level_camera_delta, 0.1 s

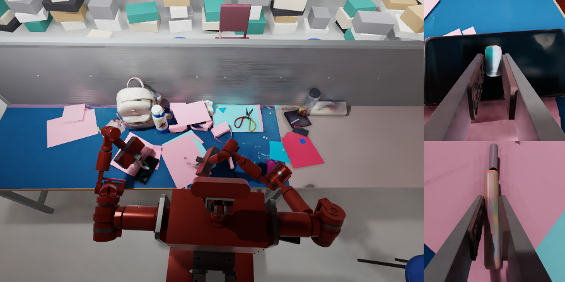R -57 1223 530, -46 87 19, 40 1 92, 12. L -352 1213 523, 45 87 -22, -45 0 -89, 15. Camera 1251, 2 87 50, 100 -2 0

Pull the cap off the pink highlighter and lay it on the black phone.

R500506499500500500488 L500507500500501500485
